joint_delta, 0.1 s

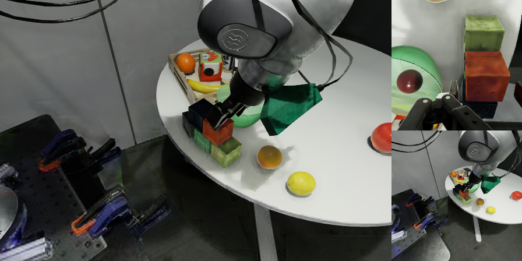R joints -39 25 19 -128 24 143 -130, 493 -120 122, 2 37 -93, -100 3 0, 72. Camera 158 -384 511, 47 52 -71, 74 -67 1

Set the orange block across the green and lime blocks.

R479416489507490402506501
